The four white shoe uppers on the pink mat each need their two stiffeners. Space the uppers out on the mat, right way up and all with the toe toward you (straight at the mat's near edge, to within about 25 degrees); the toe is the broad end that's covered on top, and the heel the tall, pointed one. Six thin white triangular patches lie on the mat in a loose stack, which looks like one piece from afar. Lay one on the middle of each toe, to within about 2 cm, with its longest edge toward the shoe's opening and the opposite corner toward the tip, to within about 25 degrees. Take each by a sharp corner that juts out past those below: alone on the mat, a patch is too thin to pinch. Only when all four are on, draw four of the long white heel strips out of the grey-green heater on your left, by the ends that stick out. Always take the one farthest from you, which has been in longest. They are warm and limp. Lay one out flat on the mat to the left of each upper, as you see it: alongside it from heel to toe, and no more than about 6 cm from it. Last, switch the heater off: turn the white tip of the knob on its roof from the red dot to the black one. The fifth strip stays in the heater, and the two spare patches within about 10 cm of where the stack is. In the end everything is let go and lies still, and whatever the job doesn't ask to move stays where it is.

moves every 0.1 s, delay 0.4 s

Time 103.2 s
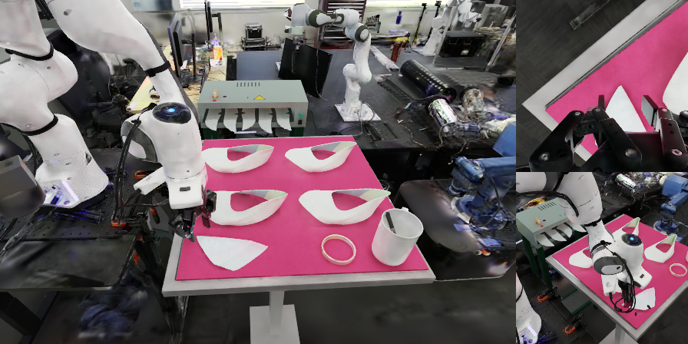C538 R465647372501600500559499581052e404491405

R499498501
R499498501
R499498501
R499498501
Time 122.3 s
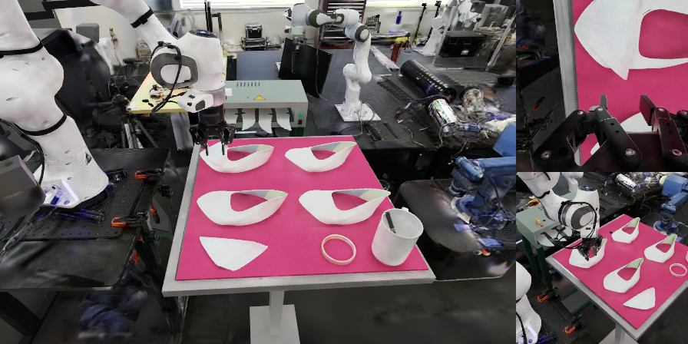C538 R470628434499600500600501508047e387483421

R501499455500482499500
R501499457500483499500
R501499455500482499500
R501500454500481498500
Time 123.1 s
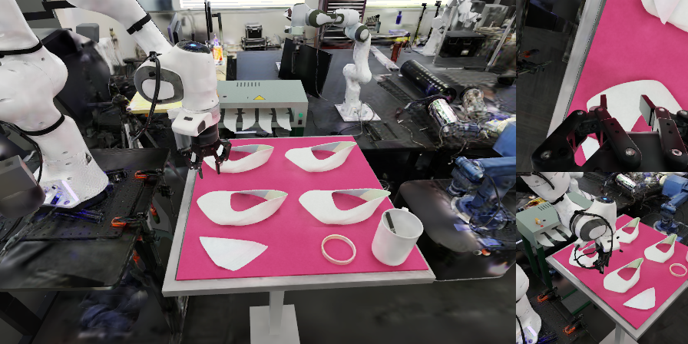C538 R469629408499600500590501543047e386482416

R504502454500483499500
R506502452499482499500
R507503453499483500500
R508513454499484500505
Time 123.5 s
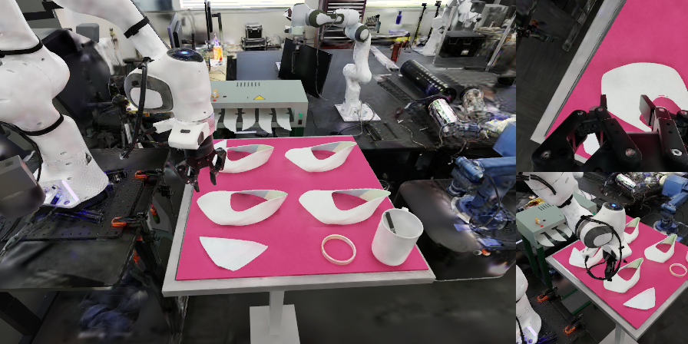C538 R467629395499600500581500559047e385483413

R509524455499485500505
R509530457498486501500
R509527466498490501500
R510529475498494501500
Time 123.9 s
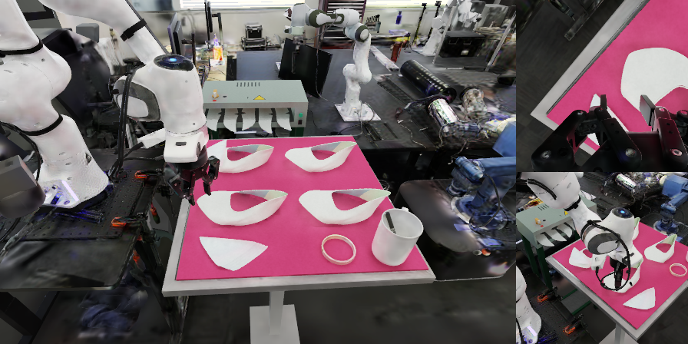C538 R466628383500600501569499573049e386483411

R511528483498496501500
R511528488498498500500
R511526490
R511523491
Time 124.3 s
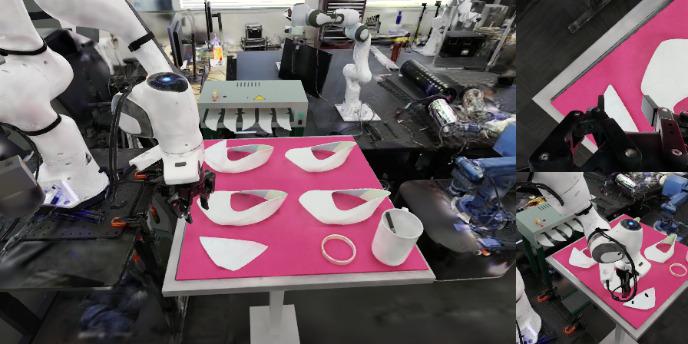C538 R465635375500600502560498580052e393485410

R511520490
R511517490
R511516491498499500500
R510516491
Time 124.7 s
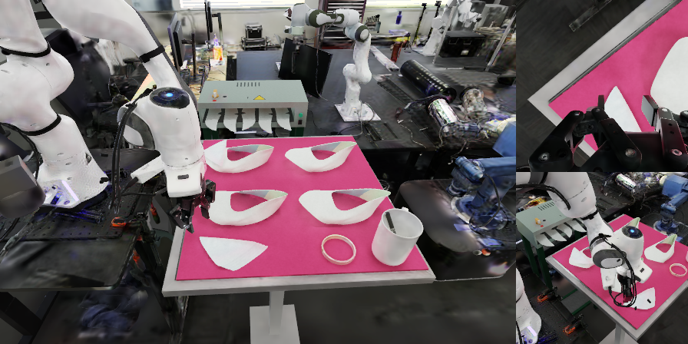C538 R465641374500600501559499581052e399488409

R510516492
R510514492
R510511492
R510508492
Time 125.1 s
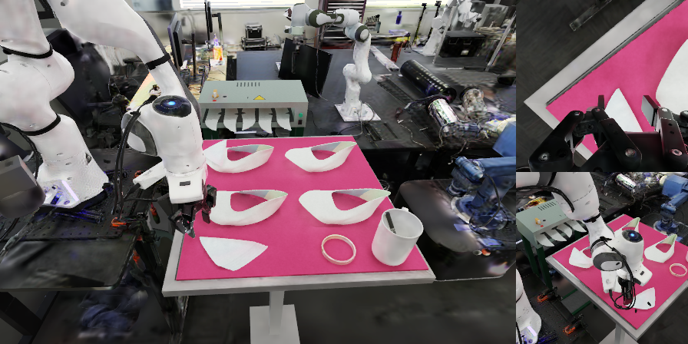C538 R465644373500600501558499581052e403489408

R510506492
R509506493
R508505494
R505505496
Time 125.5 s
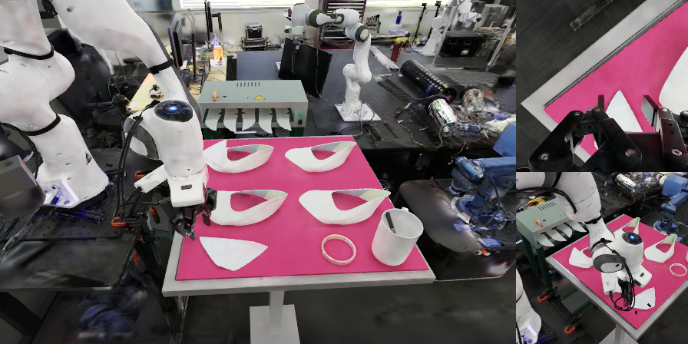C538 R465646373500600501558499582052e405491408

R503503498
hold
hold
R499498501
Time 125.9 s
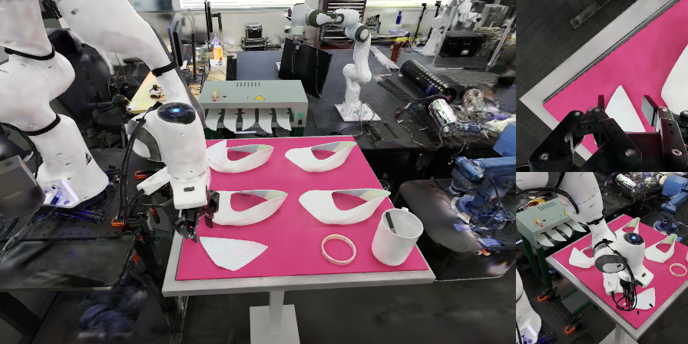C538 R467647372500600500558500582052e407492408

R499498501
R499498501
R499498501
R499498501
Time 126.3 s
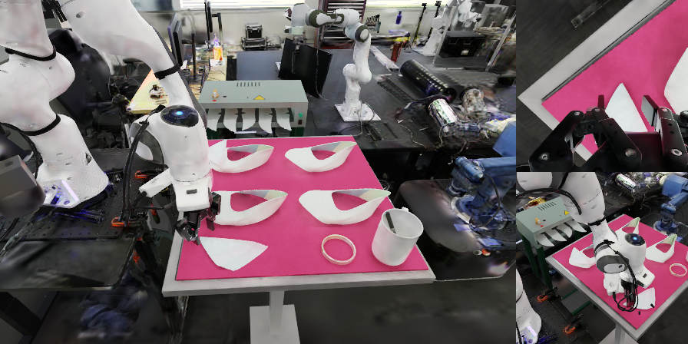C538 R468648371500600499558500582052e408492408

R499498501
R499498501
R499498501
R499498501
R499498501
R499498501
R499499501
R498499501
R498500501
R498500501
R498500501
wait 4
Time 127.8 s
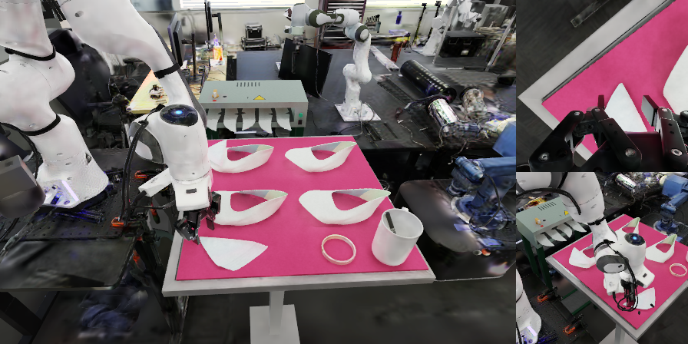C538 R468648371500600500558500581052e407492408

hold
R501505500
R501509500
R501511500
R501513499
R501516497
R501517496
R501516496
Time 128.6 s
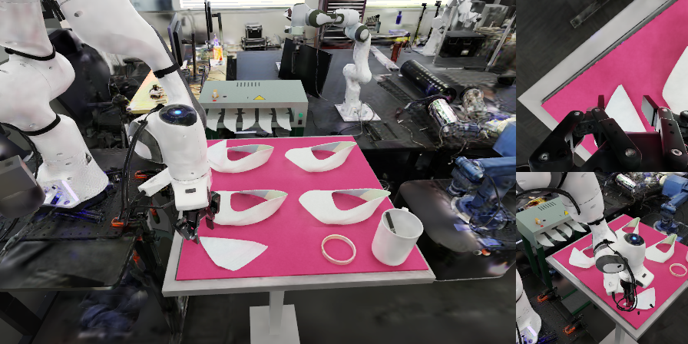C538 R467648372500600500558500582052e408492408

R502516496
R503515496
R504513496
R504511496
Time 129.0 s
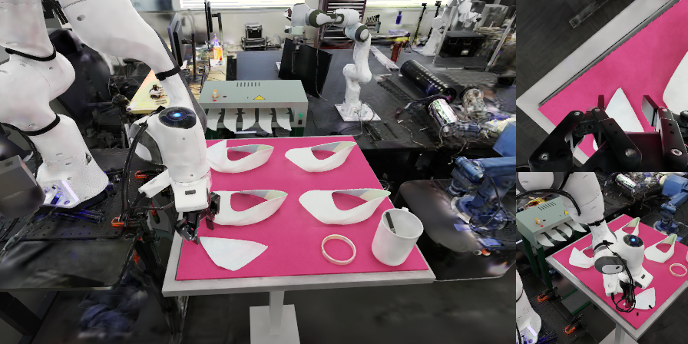C538 R467650372501600500558499582052e409493407

R504510496
R505509496
R505509495
R505508495
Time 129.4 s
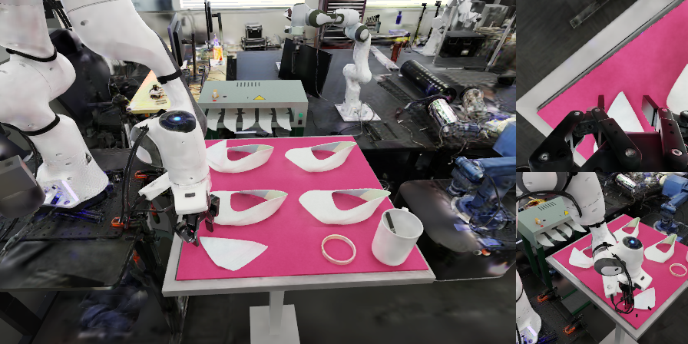C538 R467651372500600500558500582052e410494407

R504508496
R504506497
R503504498
R502501499
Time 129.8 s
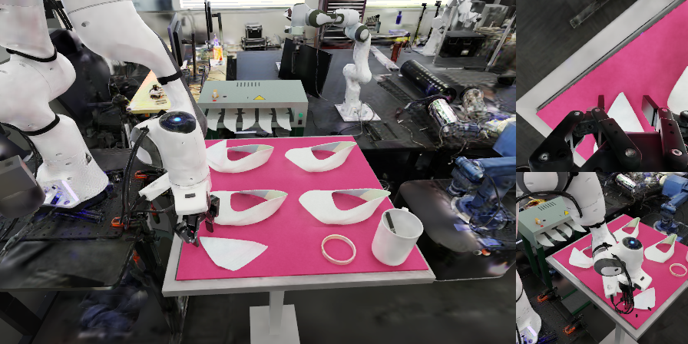C538 R467652372500600500558500582052e411494407

hold
hold
R499498501
R499498501
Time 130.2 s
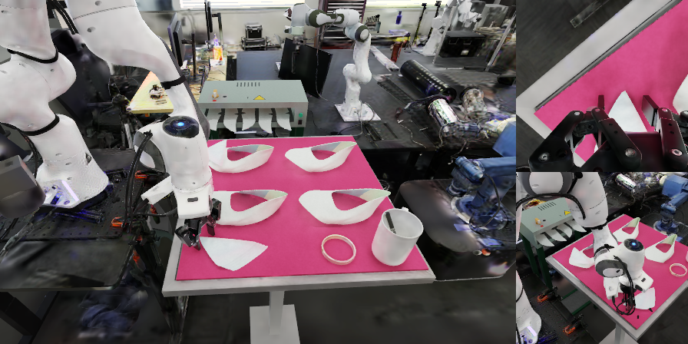C538 R468654371500600500558500582052e413496406

R499498501
R499498501
R499498501
R499498501
R499498501
R499498501
R499498501
R499498501
R499498501
R498498501
R498499501
R498500501
R498500501501500501460
R498500501501500501460
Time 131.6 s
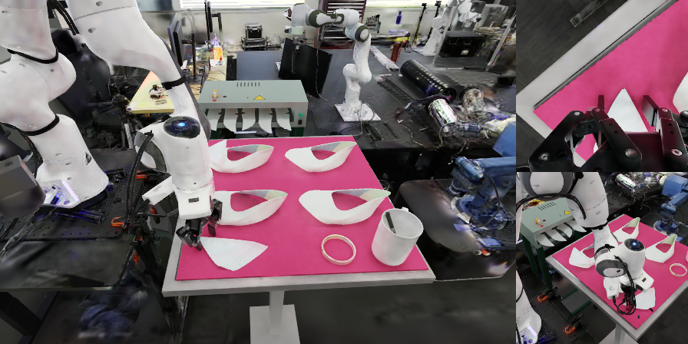C538 R468654371500600499558500582052e413496406

R499500501501500501460
R499500501501500501461
R499500501501500501466
R499500500501500501466
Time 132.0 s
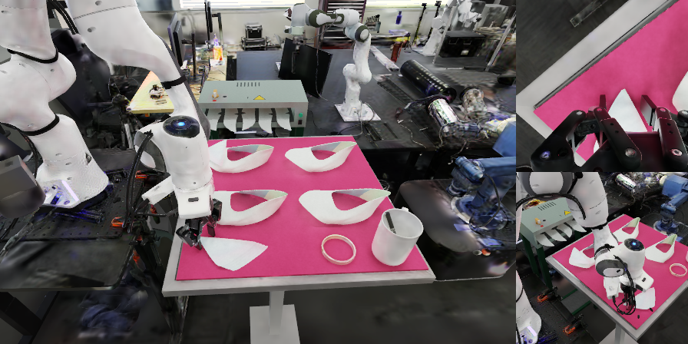C538 R468654371500600500558500582039e413496406

R499500500500500501466
hold
hold
hold
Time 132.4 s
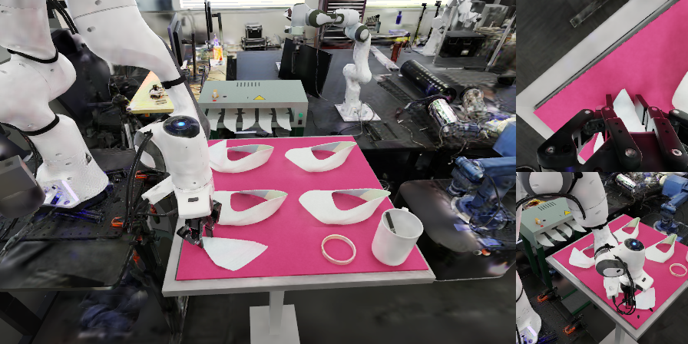C538 R468654371500600500558500581033e412495406

hold
R500494499
R500487500
R500468499
R501451500
R501435501
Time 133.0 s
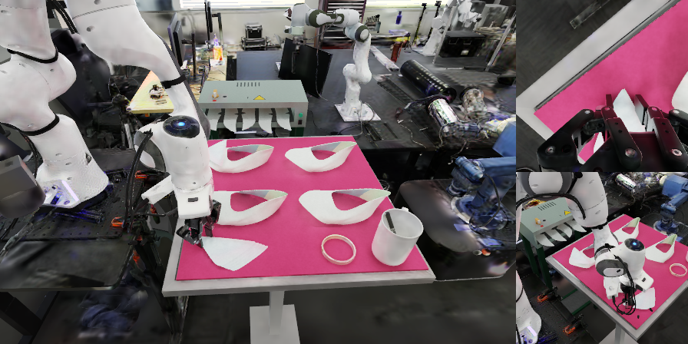C538 R467653372499600500558500581033e411495406

R500426503
R497444504
R495466505
R495487504
